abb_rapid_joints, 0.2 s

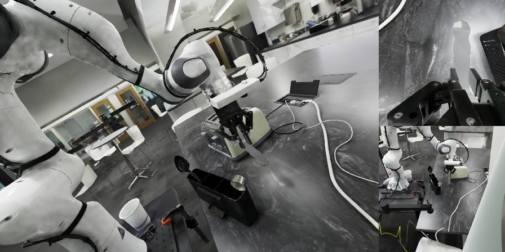R joints -2 9 6 -130 -19 134 -72, 513 -6 186, -4 -23 -97, -100 2 4, 22. Camera 326 -429 473, 13 94 -30, 84 -27 -48
MoveAbsJ [-2.4,8.7,6.3,-130.5,-19.5,134.2,-72.3], vmax, fine, tool0;
g_MoveTo 21.6;

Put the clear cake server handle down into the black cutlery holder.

MoveAbsJ [-3.9,-7.0,6.7,-139.6,-1.7,128.7,-93.4], vmax, fine, tool0;
g_MoveTo 0.0;
